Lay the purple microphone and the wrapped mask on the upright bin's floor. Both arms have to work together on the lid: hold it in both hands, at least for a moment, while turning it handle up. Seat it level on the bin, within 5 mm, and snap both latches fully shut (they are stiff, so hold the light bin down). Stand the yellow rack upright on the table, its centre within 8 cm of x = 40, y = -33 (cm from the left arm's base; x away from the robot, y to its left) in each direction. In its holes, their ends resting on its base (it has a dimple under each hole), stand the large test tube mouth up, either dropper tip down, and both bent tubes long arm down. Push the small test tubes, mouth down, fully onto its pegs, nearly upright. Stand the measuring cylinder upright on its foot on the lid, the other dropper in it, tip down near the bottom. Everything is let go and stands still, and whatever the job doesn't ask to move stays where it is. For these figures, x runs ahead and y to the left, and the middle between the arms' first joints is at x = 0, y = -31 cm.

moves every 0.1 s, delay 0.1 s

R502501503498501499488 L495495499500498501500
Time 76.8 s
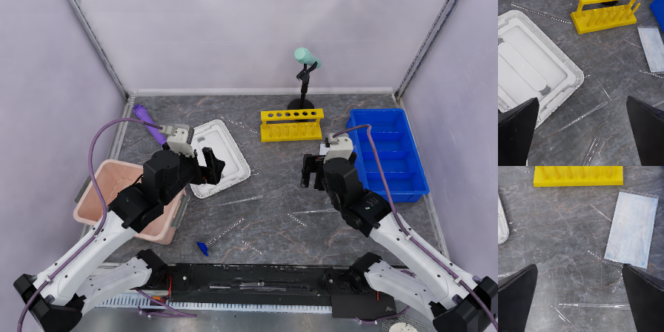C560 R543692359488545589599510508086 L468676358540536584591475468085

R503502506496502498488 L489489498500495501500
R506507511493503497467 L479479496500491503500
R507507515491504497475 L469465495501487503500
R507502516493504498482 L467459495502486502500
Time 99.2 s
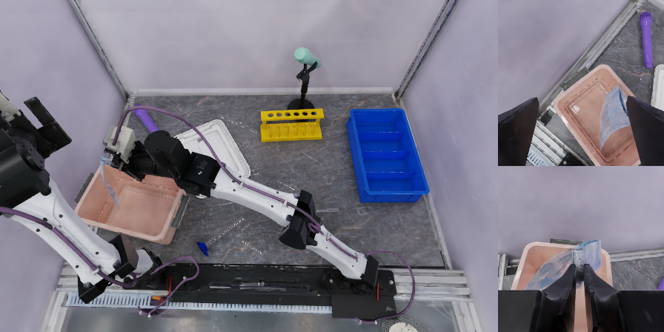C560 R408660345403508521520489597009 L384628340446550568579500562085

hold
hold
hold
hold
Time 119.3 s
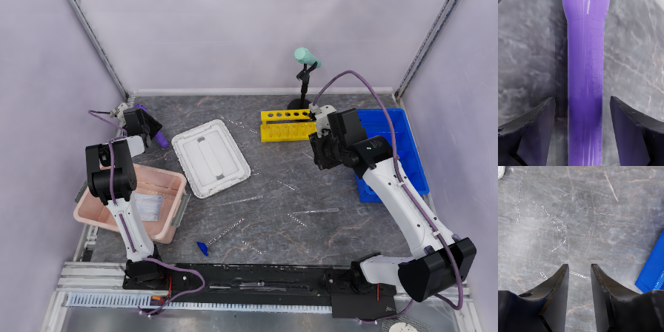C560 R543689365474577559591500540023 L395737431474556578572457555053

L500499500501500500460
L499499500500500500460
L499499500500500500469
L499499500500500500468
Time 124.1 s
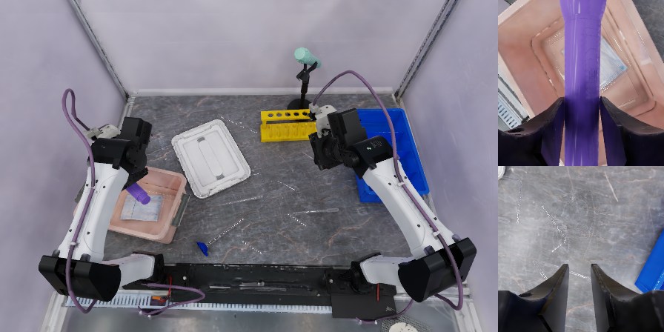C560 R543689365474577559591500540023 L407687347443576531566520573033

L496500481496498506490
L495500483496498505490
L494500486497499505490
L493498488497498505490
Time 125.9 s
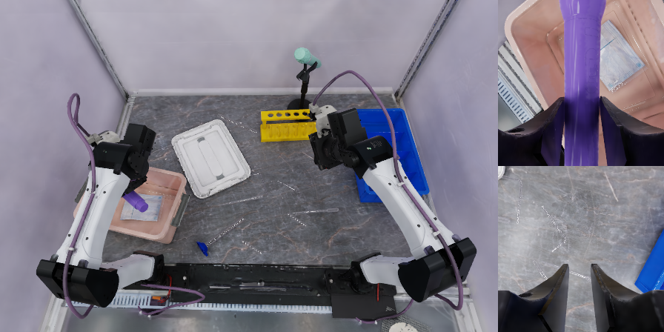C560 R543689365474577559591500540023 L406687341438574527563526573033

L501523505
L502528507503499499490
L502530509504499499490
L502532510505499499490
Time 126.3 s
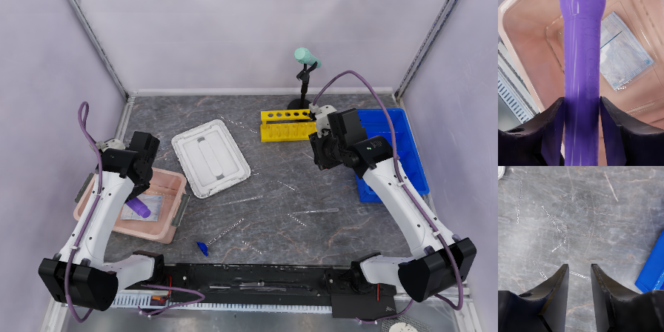C560 R543689365474577559591500540023 L406695339438575524563529572033

L502534511506499499490
L502535511506499498490
L502535512506499498490
L502535513506500499490
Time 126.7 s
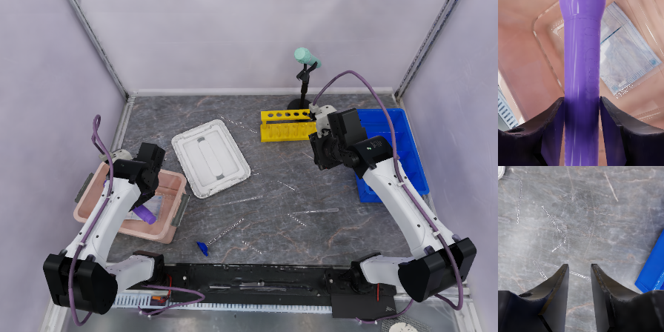C560 R543689365474577559591500540023 L406707339438575523562530572033

L502535513506500499490
L502524513506500499490
L502520513506500499490
L502517514506500499490
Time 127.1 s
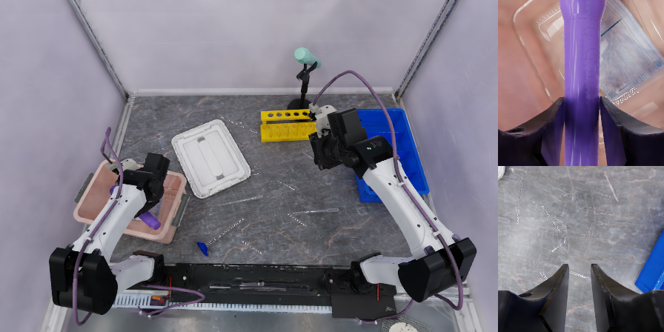C560 R543689365474577559591500540023 L406717339438575523562529572033

L501517511504500499490
L501517509503500499490
L501514509503500499490
L501513508
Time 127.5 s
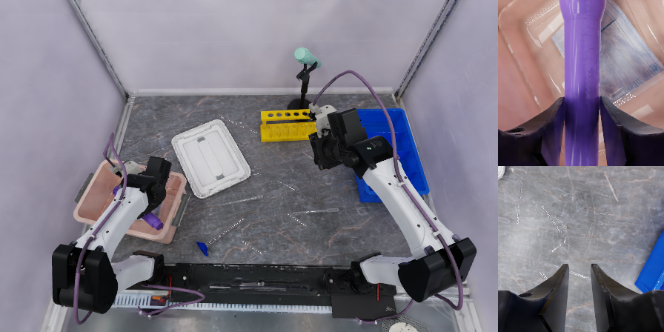C560 R543689365474577559591500540023 L406722340438574525563527573033

L501512507
L501511507
L500511506
L500509506
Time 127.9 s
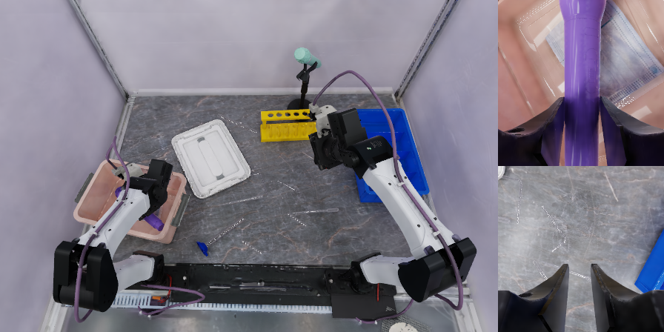C560 R543689365474577559591500540023 L406726340438574526563526573033

L500508506
L501507506
L501506505
L500504504
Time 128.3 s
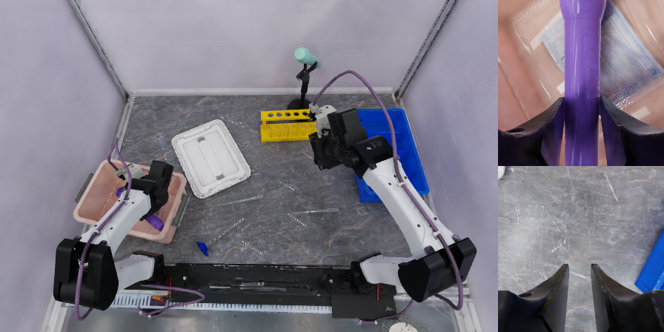C560 R543689365474577559591500540023 L406728341438574527563526574033

L500503504
L500502504
L500502504
L500502503
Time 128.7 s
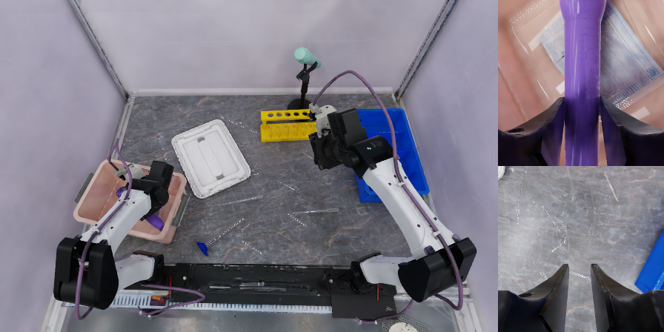C560 R543689365474577559591500540023 L406728341438574527563525574033

L500501502
hold
hold
hold
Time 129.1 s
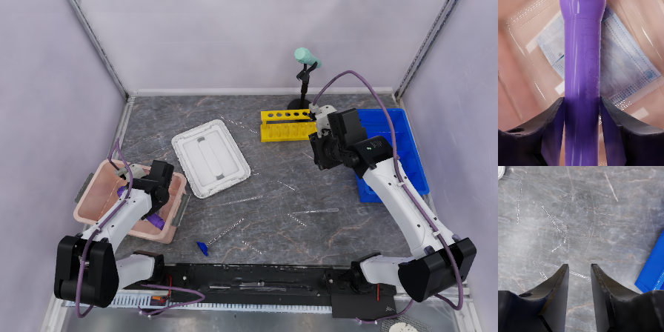C560 R543689365474577559591500540023 L406728342439574527563525574033

hold
hold
hold
hold
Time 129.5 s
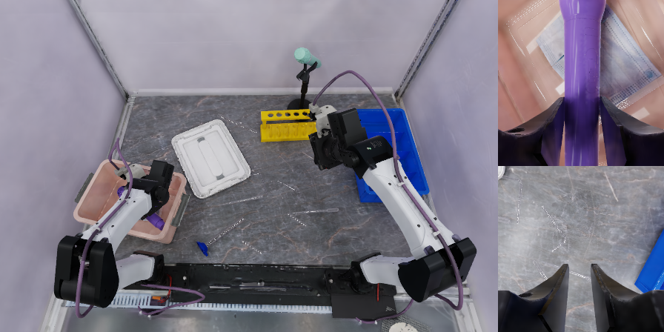C560 R543689365474577559591500540023 L406728342439574527563525573033

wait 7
L500500500500500500514
L500500500500500500509
L500500500500500500508
hold
hold
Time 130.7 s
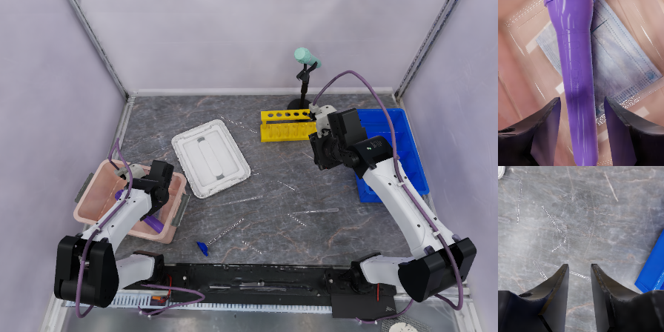C560 R543689365474577559591500540023 L407728342439574527563525573041

hold
hold
L500500500500500500505
L500500500500500500505
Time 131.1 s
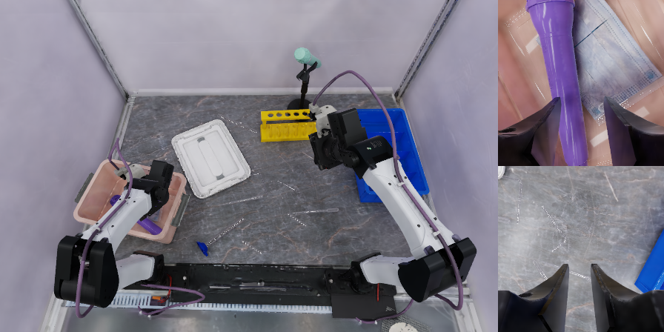C560 R543689365474577559591500540023 L407728342439574527563525573041

L500500500500500500505
hold
hold
hold
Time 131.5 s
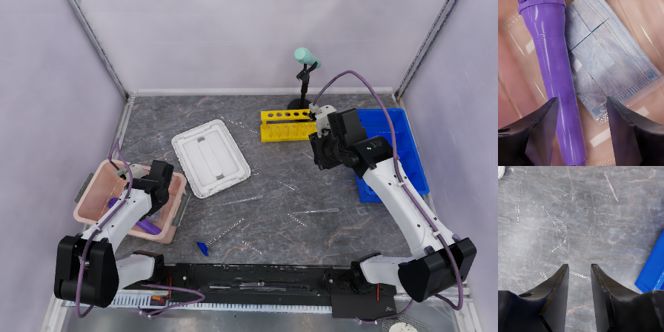C560 R543689365474577559591500540023 L407728342439574527563525573046

L500495500
L500490500
L500477500
L501465501
L501452503
L501447501
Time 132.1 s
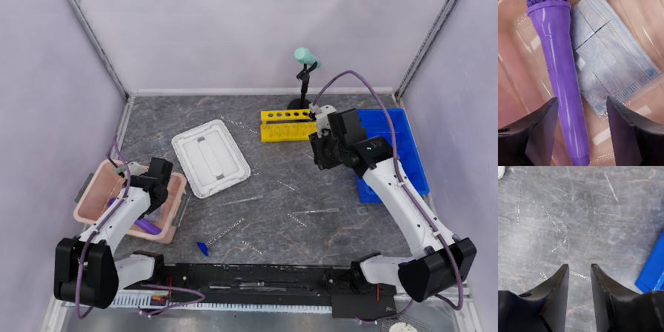C560 R543689365474577559591500540023 L407724342439574527563526573046

L500443496
L500439493
L500436493
L500435492
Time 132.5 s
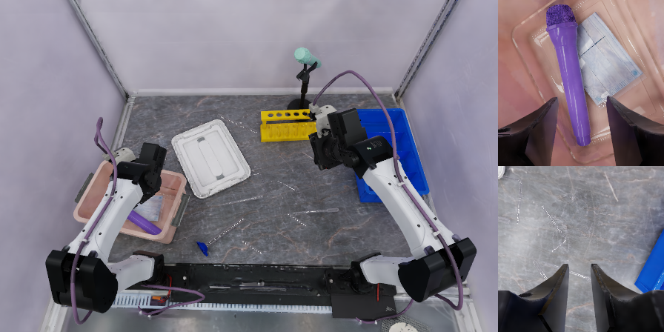C560 R543689365474577559591500540023 L407706344439574529563523574046

L506446499496501500496
L511459507495501499500
L521477517495504497492
L528489524496506495494
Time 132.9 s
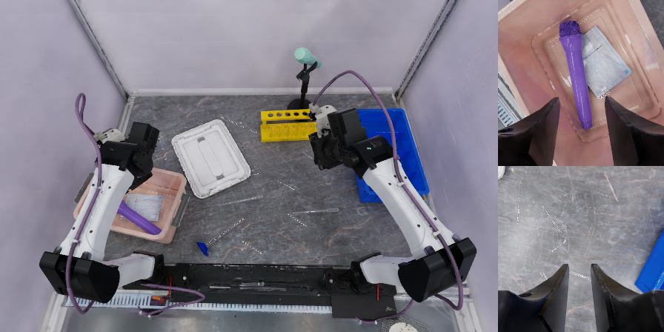C560 R543689365474577559591500540023 L408689347440574529564523574042

L530495524498506493500
L533498526500507491500
L535500529501507490500
L538501532502508489500
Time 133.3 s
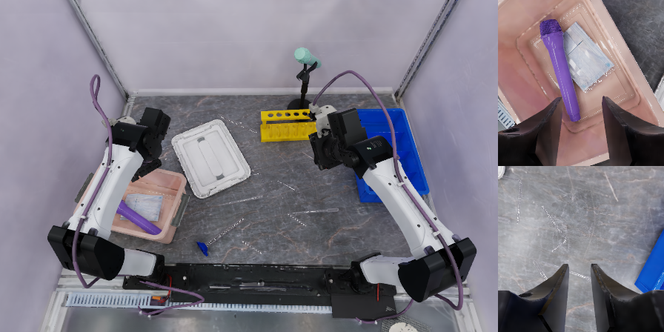C560 R543689365474577559591500540023 L415689355445578530569523568038

L540503535502509489495
L542504537502509489495
L542505538503509489500
L543506539503510488500
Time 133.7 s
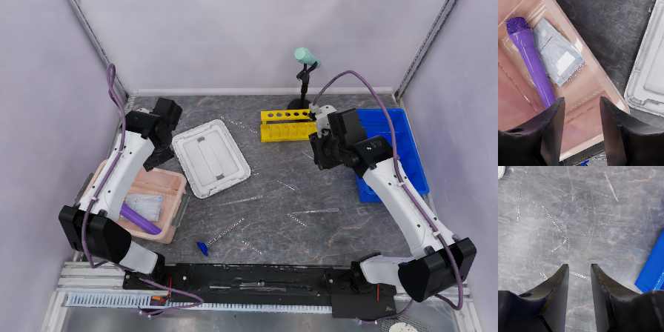C560 R543689365474577559591500540023 L425691364454583532575518563033

L543508538502510488500
L543508537502511488500
L544509538502511489500
L544511537502511489500
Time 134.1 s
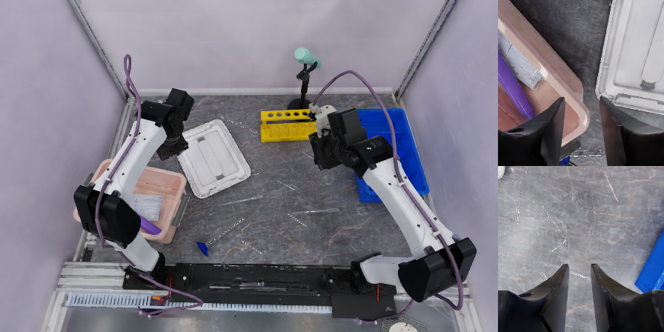C560 R543689365474577559591500540023 L435695373464587533581512557033

L544512537502510489500
L543513537503510490500
L543514536503509491500
L541512534503508492500
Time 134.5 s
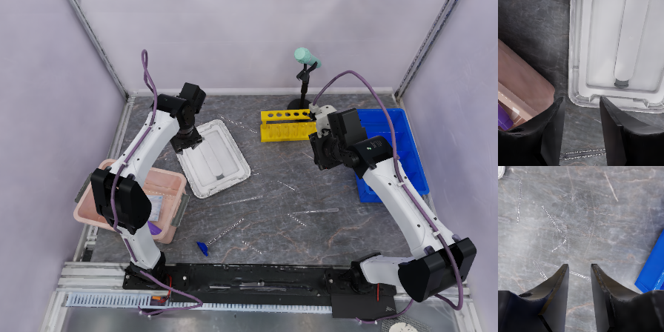C560 R543689365474577559591500540023 L444701383473590534586507551033

L541513534503506493500
L541514534503505494500
L533509525504504495500
L531509523504502496500
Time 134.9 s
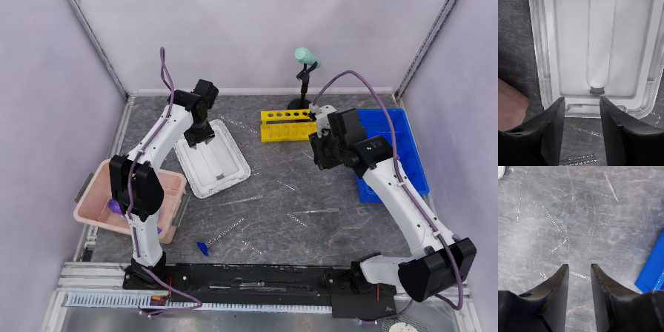C560 R543689365474577559591500540023 L454708392478591534588504546033

L530508521504501496500
L532509525504501496500
L533513526504500497500
L532516524503500497500
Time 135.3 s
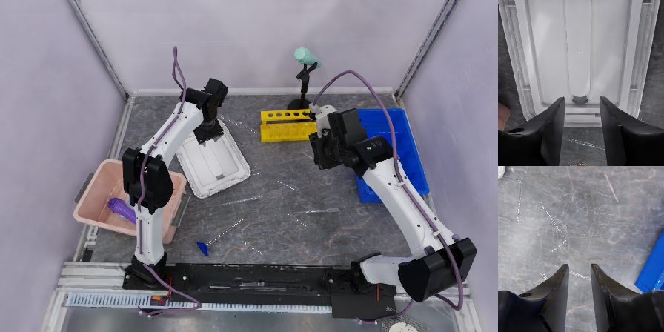C560 R543689365474577559591500540023 L460712397479591535589503545033

L531514523503500497500
L530513523504500497500
L529513522504500497500
L528514520503499498500
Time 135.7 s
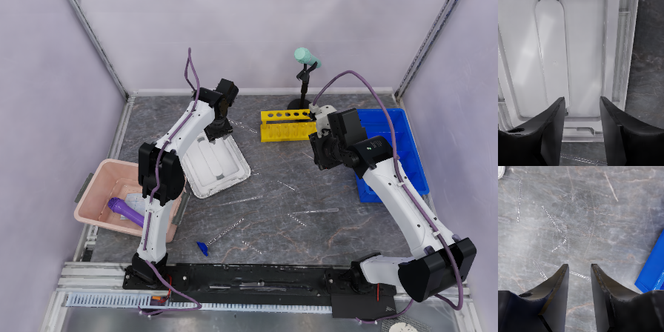C560 R543689365474577559591500540023 L466719404480591535590502544033

L526513519503499498500
L523510515503499498500
L518508509
L516505506
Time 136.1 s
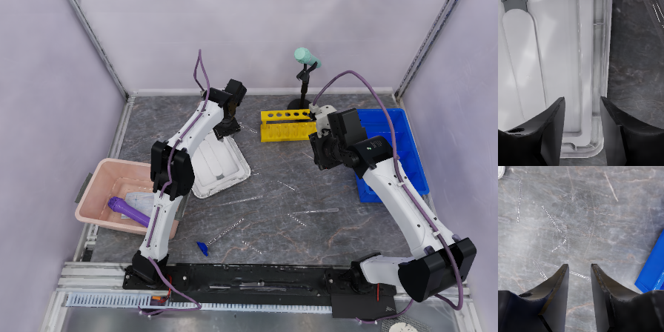C560 R543689365474577559591500540023 L472725409481591536590501545033

L515502506
L515503505
L514504504
L512502503
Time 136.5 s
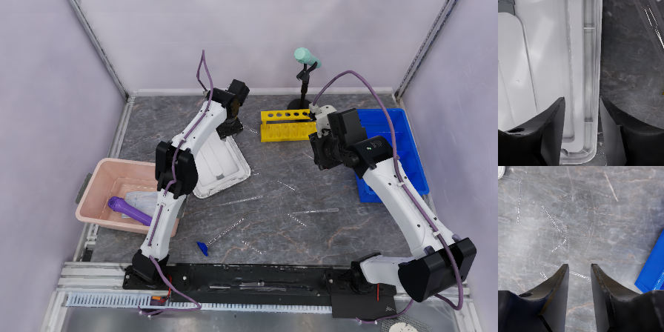C560 R543689365474577559591500540023 L474726411482591537589500545033

L512502503
L512502502
L511501502
L510501500
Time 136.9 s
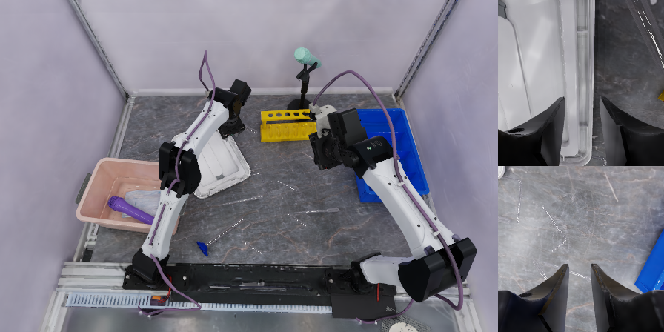C560 R543689365474577559591500540023 L475728413482591537589500545033

L508499498
L508498499
L509498500
L508498500
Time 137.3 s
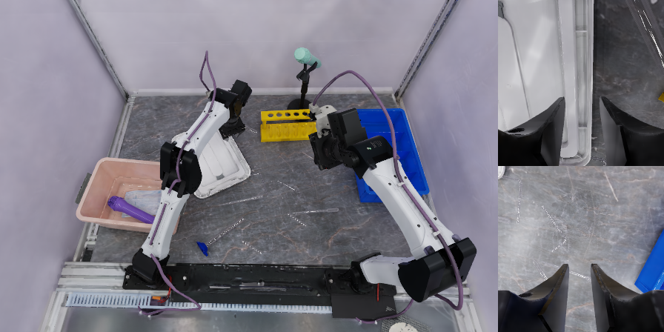C560 R543689365474577559591500540023 L475728413482591537589500545033

L507498500
L504499499
hold
hold
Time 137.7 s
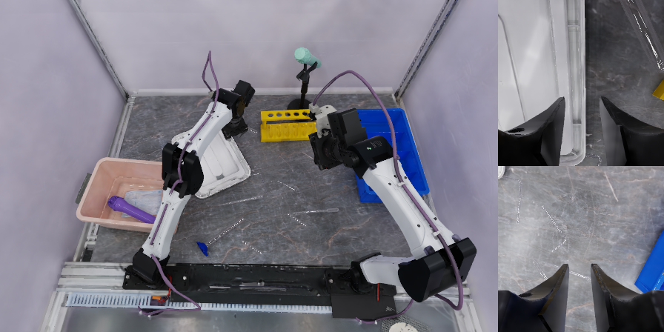C560 R543689365474577559591500540023 L478728412482591537589499545033

L498499501
hold
hold
hold
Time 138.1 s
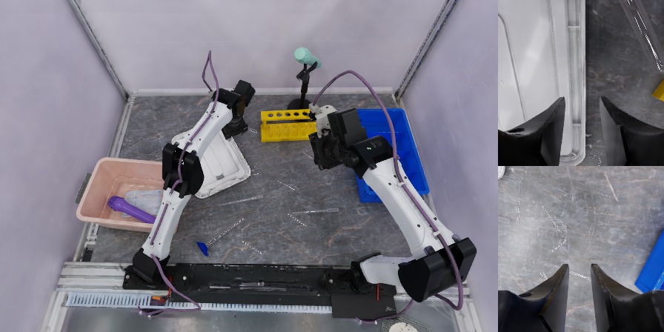C560 R543689365474577559591500540023 L478728413482591538589499545033

L500503500502500501500
L500507500503500502500
L502514500507500504500
L505509501512501504500
L508496506515501502500
L509491509515501499500
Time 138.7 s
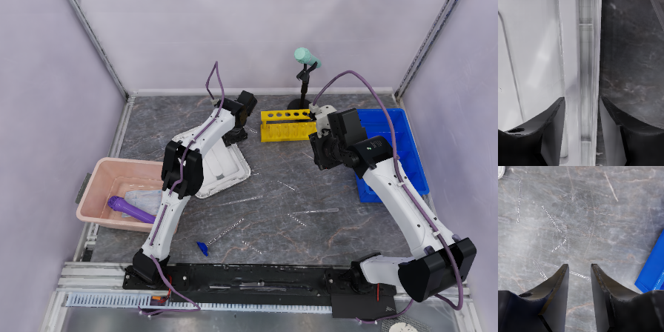C560 R543689365474577559591500540023 L476737410475589538589506545033

L508495511512500499500
L504496509511500499500
L504490509510500499500
L503494506508500498500
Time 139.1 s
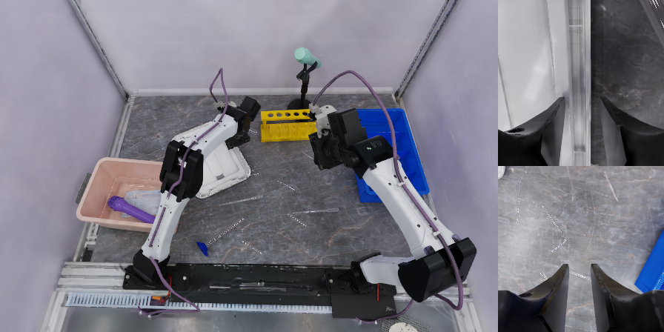C560 R543689365474577559591500540023 L478739411474586545589504544033

L503497505506500498500
L503498503504500498500
L503499501503500498500
L503501500
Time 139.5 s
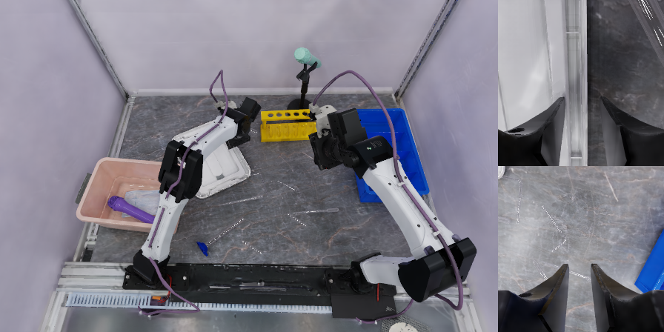C560 R543689365474577559591500540023 L478739413474583548589502545033

L502501499
L502501498
L502501497
L502501497
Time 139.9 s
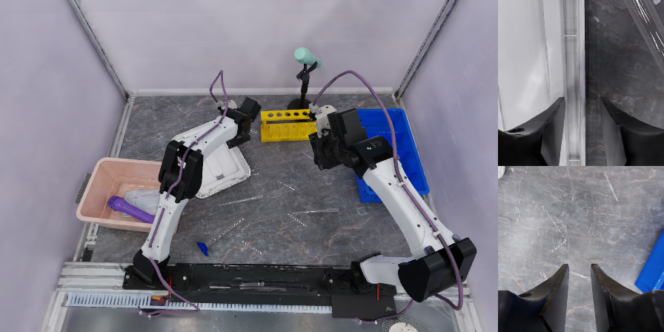C560 R543689365474577559591500540023 L478739413474583550589501545033

L502501497
L502501497
L502501497
L502501497
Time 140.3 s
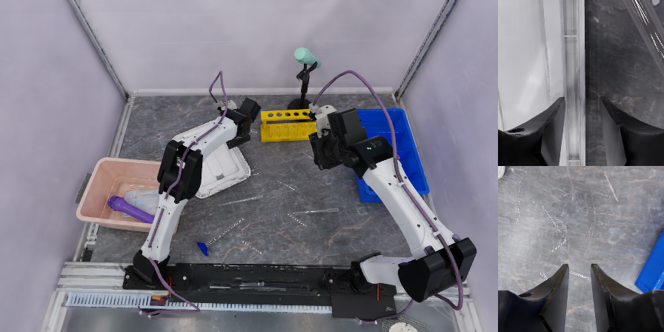C560 R543689365474577559591500540023 L478739413474582551589500545033

L502501497
L502501497
L502501497
L502501497
L502501497
L502501497
L501501497
L501501498499501499468
L500501498499501500468
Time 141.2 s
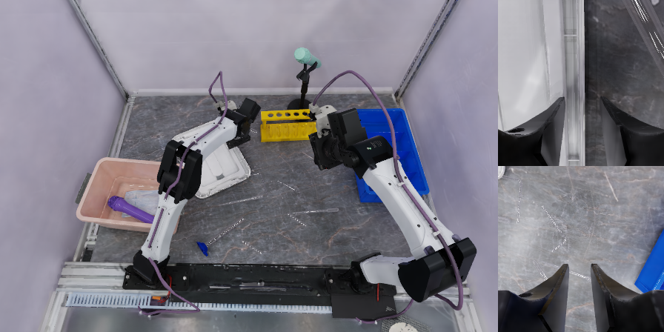C560 R543689365474577559591500540023 L478739413475582551589500545028

L500501499499500500479
L498499500
L498499500
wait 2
L499499501
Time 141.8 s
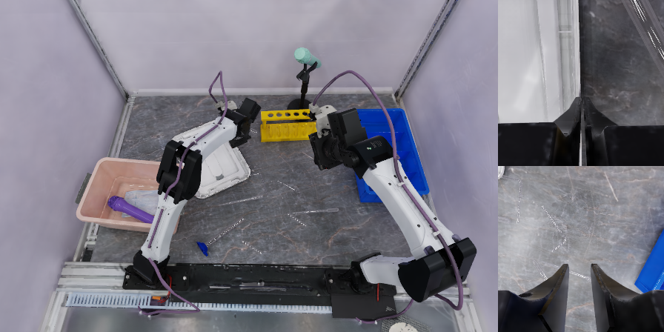C560 R543689365474577559591500540023 L479738412477583550590498545002

L499499502
L499499503
L499499505
L499500505
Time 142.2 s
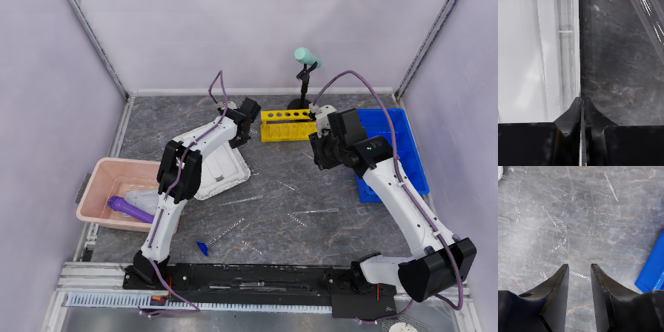C560 R543689365474577559591500540023 L479738411476584548589500545002

L499500505
L499499505
L499499505
L499499505
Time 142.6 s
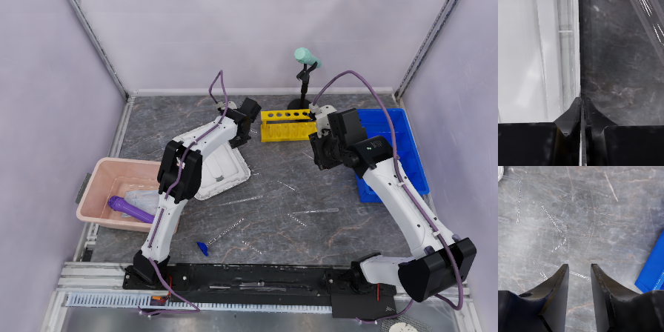C560 R543689365474577559591500540023 L479738411476584548589500545002

L499499504
L499499504
L499499504
L499499504
L499499504
L499499503
L499499502
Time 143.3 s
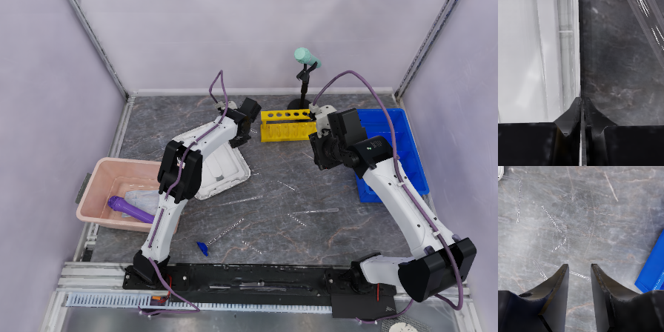C560 R543689365474577559591500540023 L479738412476584549589500545002

hold
hold
hold
hold
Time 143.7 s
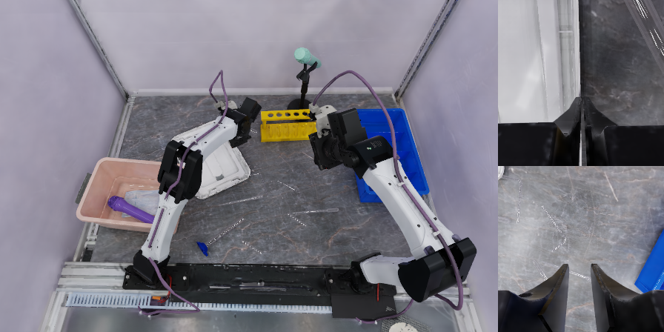C560 R543689365474577559591500540023 L479738412475583549589500545002

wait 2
R498496499501499502505 L501496500
R496492499502498504505 L503493501
R490485497506496509508 L506483503
R485477496509493514505 L510474505
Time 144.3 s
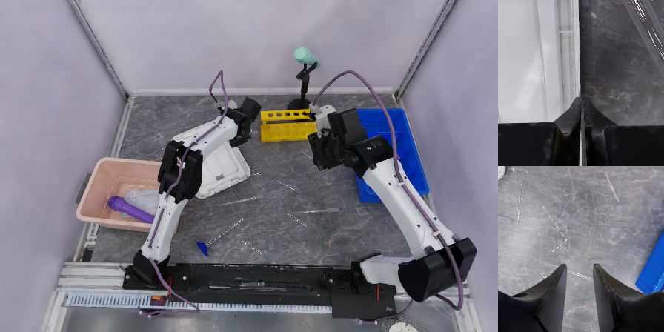C560 R543689364473577558591501541028 L479738413476583550589499545002

R478471495513491518509 L511467503
R474468496514490520506 L510465497498500501500
R470471497514488520509 L505467490498499501500
R467472498513488521505 L501470485499498500500
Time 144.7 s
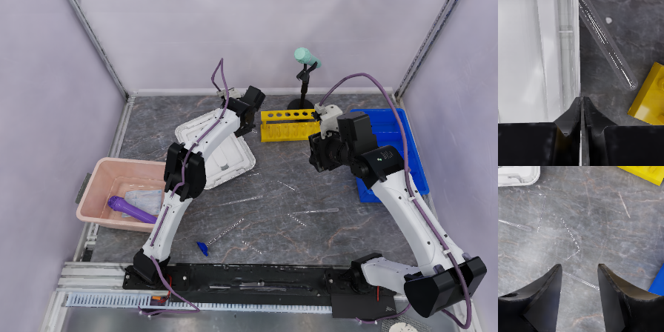C560 R539682362460566564588508548038 L484728419479581555589493545002

R465474497513487521509 L497471484500496499500
R463473496514486522506 L497465486503495497500
R462471495515485522507 L498454488506495496500
R459470493515484522500 L499443489509495494500
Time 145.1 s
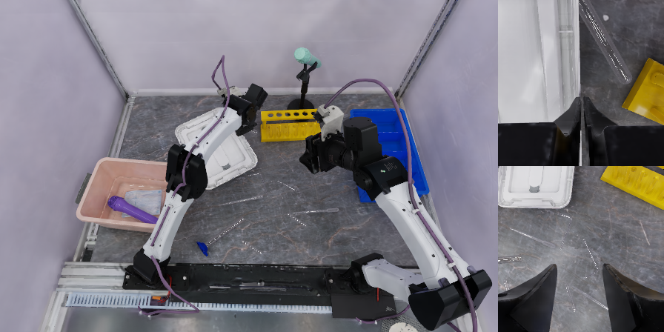C560 R532677361444551565581516557047 L485725418477581554588493547002

R457470492516483521500 L500432489512494492500
R457472491516483521500 L500428488513494492500
R465476493513486517500 L499439490511495493500
R468478493512487516500 L499441490511494492500
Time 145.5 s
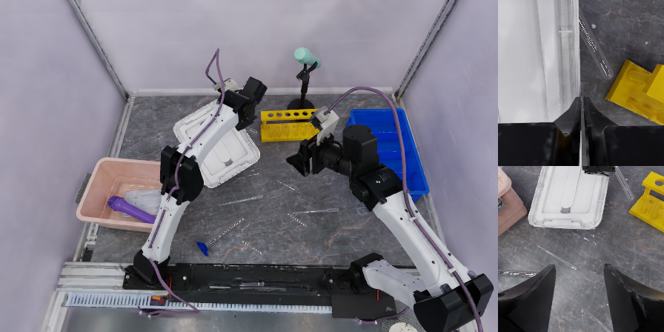C560 R522673359429533562569520569049 L486712417479576561585483550002

R470479493512487515500 L499442489510494491500
R470483492512486514500 L499440489511494491500
R472487491512486514500 L499432488513494489500
R473488491512486514500 L499423487515494488500
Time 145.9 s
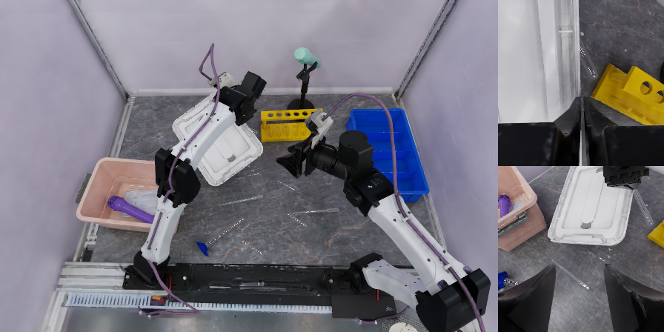C560 R515671358420519557560521577049 L486703417480573566581474552002

R475491492511487513500 L498421487516493487500
R478492493509489510500 L497420486517493487500
R482492494508491508500 L496422484517493486500
R486493495507492507500 L496428484515494487500
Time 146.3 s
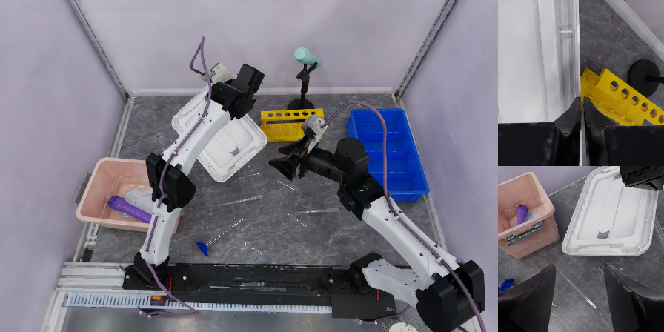C560 R510671357414507550550519584049 L487688415483566573575461553002

R490495495504494505500 L495429483516494486500
R492498496502495504500 L494430482516493485500
R493498496501496503500 L495435482515494486500
R494500497500497502500 L493436478515494485500
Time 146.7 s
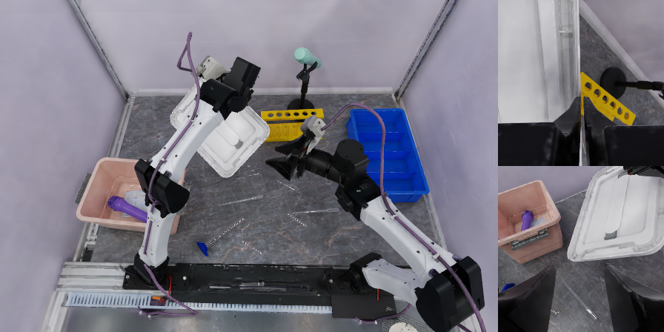C560 R508669356412502547547516587049 L486673413485558580567447551002

R495502497499497502500 L491438476516494484500
R495503497 L491449478513495486500
R497502498 L487449474515495484500
R498500499 L485449472517494482500
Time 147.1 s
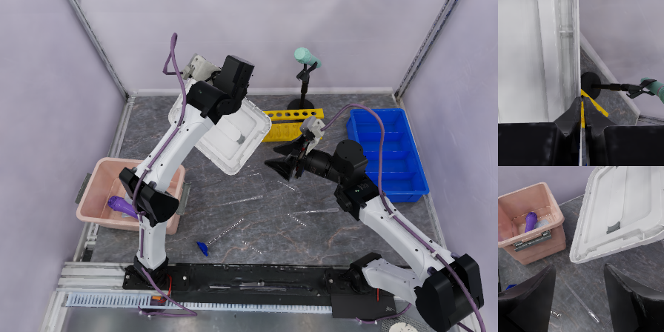C560 R507669356411501545544517588049 L484660408486550585559435548002

L480458465518494480500
L478456463521494478500
L475459462523494476500
L473463464523493475500
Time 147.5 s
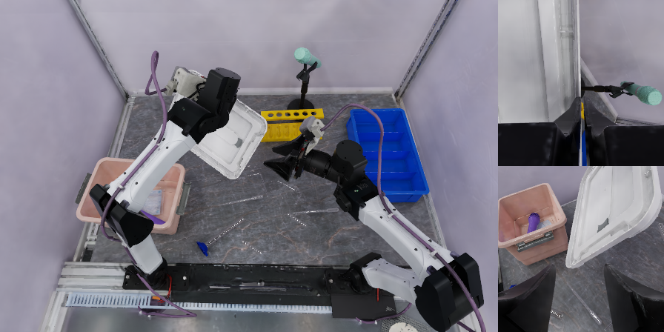C560 R506669356410500544544518588049 L478655398486542590548423543002

L473467468522494475500
L476471473520495476500
L481473478518497479500
L484474483515498481500
